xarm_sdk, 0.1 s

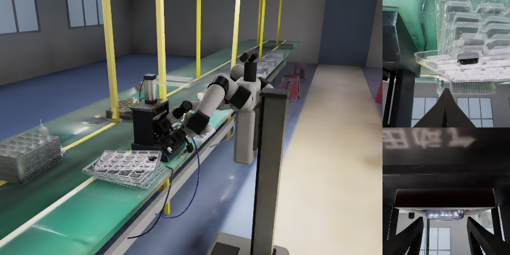R 560 -111 123, 71 -3 -70, 3 100 0, 48. L 384 99 151, 70 6 -71, -9 100 0, 0. Camera -353 1619 867, 35 -87 -34, -93 -37 0
right.set_servo_cartesian([559.5, -110.8, 123.2, -179.9, 45.6, 178.1])
right.set_gripper_position(452)
left.set_servo_cartesian([384.1, 99.0, 151.5, -179.8, 45.0, -175.0])
left.set_gripper_position(0)

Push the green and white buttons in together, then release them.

right.set_servo_cartesian([551.9, -110.5, 128.6, -179.9, 45.4, 177.7])
right.set_gripper_position(450)
left.set_servo_cartesian([384.0, 99.0, 151.5, -179.8, 45.0, -175.0])
